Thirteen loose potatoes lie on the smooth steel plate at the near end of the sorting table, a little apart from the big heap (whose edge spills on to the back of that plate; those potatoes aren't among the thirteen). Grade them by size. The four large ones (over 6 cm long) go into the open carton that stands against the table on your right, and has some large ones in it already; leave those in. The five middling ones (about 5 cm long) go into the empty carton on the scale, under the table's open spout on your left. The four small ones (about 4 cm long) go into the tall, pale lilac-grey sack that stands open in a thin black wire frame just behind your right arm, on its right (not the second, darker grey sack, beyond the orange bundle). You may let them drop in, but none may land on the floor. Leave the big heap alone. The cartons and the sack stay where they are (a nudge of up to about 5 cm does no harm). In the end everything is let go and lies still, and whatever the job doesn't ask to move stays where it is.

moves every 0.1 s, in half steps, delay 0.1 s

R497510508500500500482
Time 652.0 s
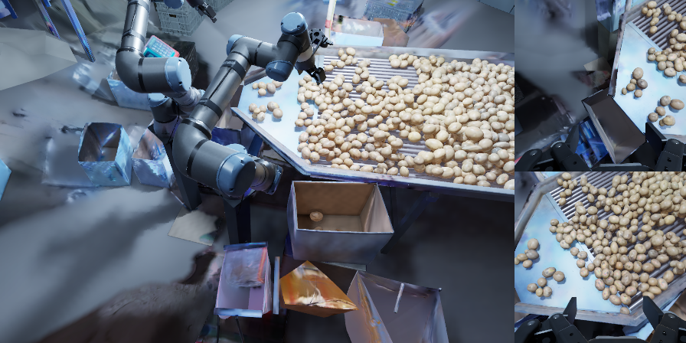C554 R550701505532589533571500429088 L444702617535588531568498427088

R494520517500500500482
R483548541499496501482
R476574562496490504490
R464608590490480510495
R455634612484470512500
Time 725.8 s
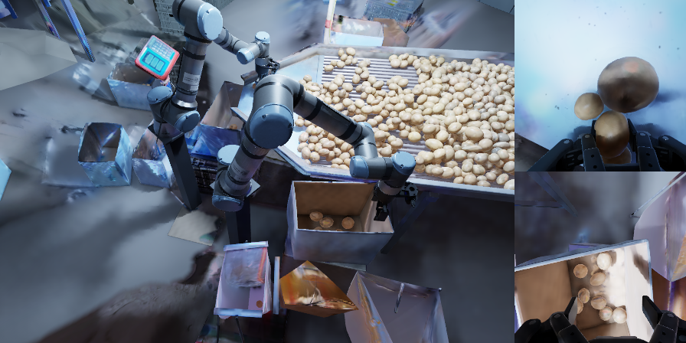C554 R613785405500600500486500401086 L506807622500600501458500409041

R488488525500500500482 L499474499
R470476562500494500482 L494432497
R454466594500490500490 L493392496
R435462637500482500495 L465364484
R421462669500476500500 L440348472
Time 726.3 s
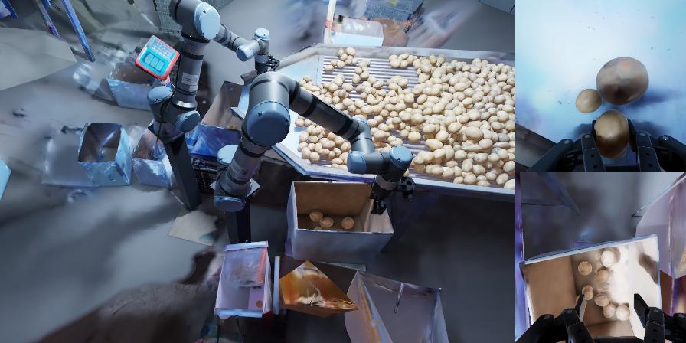C554 R610781413500600500488500401068 L505799622499600500458500409041

R408470693500470500500 L395372448
R402478707500464500500 L356400427
R397488711500460500500 L327446414
R396494715500456500500 L308482404
R396498715500452500500 L313520405
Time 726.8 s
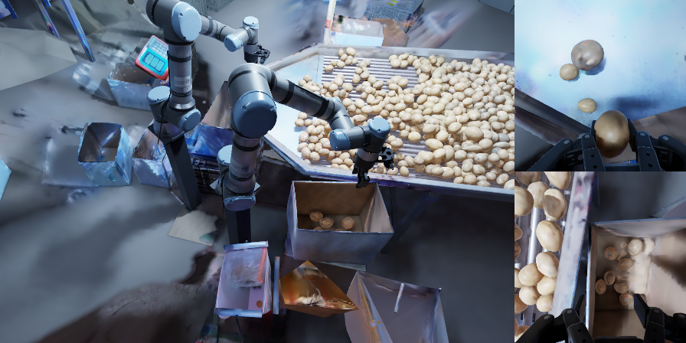C554 R596777444500600500506500400068 L485784613499600500458500409041

R394500717500450500500 L322548409
R394500717499448501500 L350568424
R394502717499446501500 L377580438
R394502717499444501500 L411576453
R394502717499442501500 L434568466
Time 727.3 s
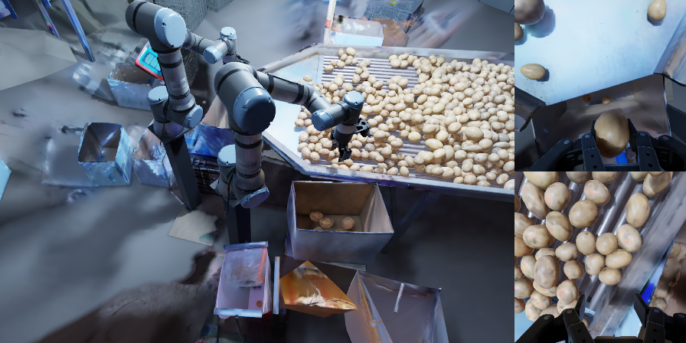C554 R580777480500600500535500406068 L461793600499600500458500409041

R394502717500440500500 L457552478
R394502717500440500500 L472538485
R394502717500440500500 L485524493500500500526
R394502717500440500500 L493514496500500500526
R396502718500440500500 L497506497500500500526
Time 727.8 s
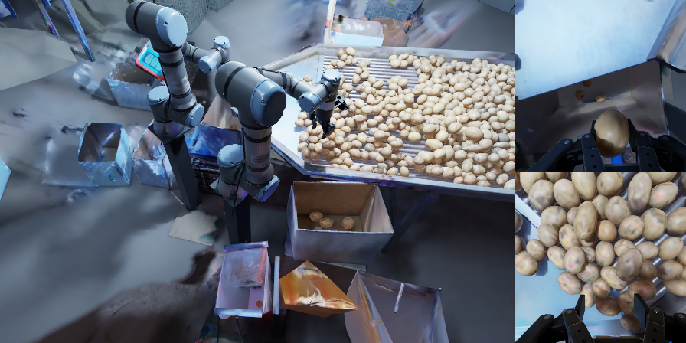C554 R566777510500600500560500420068 L456799598500600500458500409041

R396502718500440500500 L499502499500500500526
R396502718500440500500 L497486506500500500523
R396500718500442500500 L493472513
R394500720500444500500 L484434535
R394502720499446501500 L473398556
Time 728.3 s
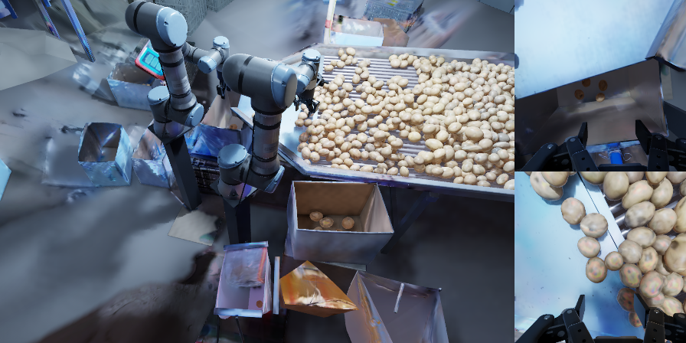C554 R551777544500600500582500442068 L456797599499600500458500409067

R394502720499448501500 L455382592
R396502718499450501500 L442376622
R396506718500454500500 L435402634
R396508718500456500500 L430428638
R400518711500462500500 L439454619
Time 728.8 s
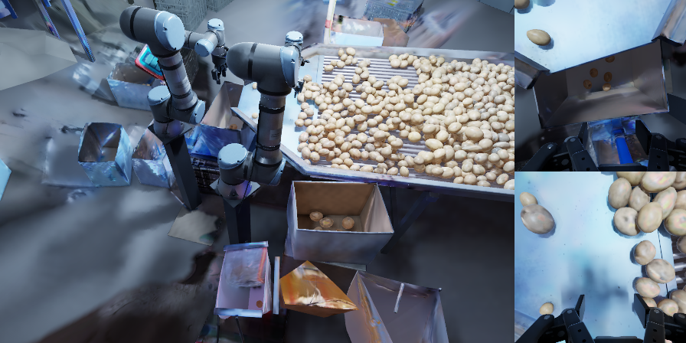C554 R536777577500600500594500465068 L448781615499600500458500409067

R405526701500466500500 L447472601
R417534676499474501500 L461484573
R427542652499482501500 L473492553
R442542619499488501500 L484494532
R454540591500492500500 L491498520
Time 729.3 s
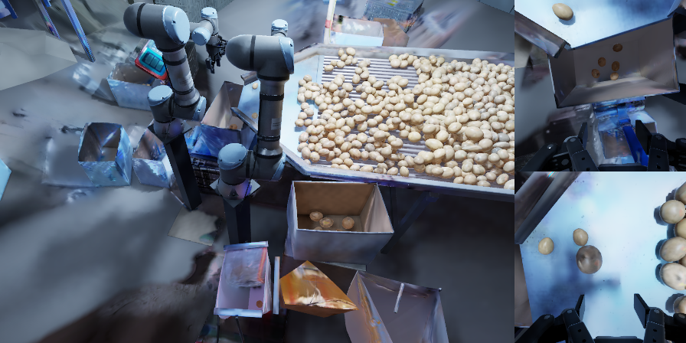C554 R522782606500600500598500480068 L441778627500600500458500409067

R467534564 L496498510
R478526543 L498498504
R487518527
R493512515
R496508507
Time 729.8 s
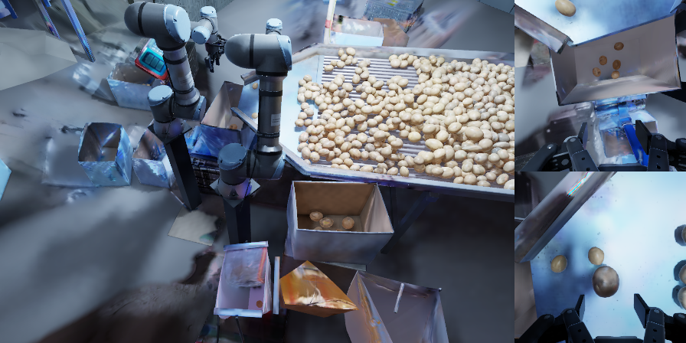C554 R519785613500600500598500481068 L441778628500600500458500409067

R497506503
hold
hold
hold
hold
